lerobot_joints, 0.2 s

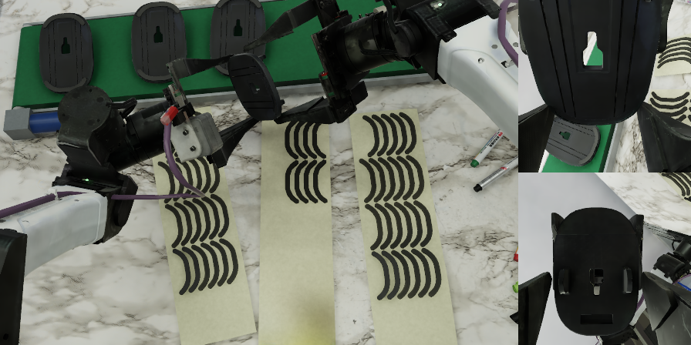R joints 28 123 109 -41 -46 89, 391 58 204, 3 83 -55, -72 -36 -59, 87. L joints -11 97 39 59 52 35, 398 107 168, 45 -89 -1, -73 -36 -58, 80. Camera 4 0 852, 38 10 -92, 4 -99 -9
{"right_j1.pos": 27.6, "right_j2.pos": 123.0, "right_j3.pos": 109.2, "right_j4.pos": -40.7, "right_j5.pos": -46.1, "right_j6.pos": 89.3, "right_grip.pos": 100, "left_j1.pos": -10.9, "left_j2.pos": 97.1, "left_j3.pos": 39.1, "left_j4.pos": 58.6, "left_j5.pos": 52.3, "left_j6.pos": 34.9, "left_grip.pos": 91}

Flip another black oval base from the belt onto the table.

{"right_j1.pos": 25.7, "right_j2.pos": 124.3, "right_j3.pos": 110.9, "right_j4.pos": -42.7, "right_j5.pos": -47.3, "right_j6.pos": 86.9, "right_grip.pos": 100, "left_j1.pos": -9.3, "left_j2.pos": 95.8, "left_j3.pos": 37.9, "left_j4.pos": 58.4, "left_j5.pos": 53.9, "left_j6.pos": 34.9, "left_grip.pos": 70}
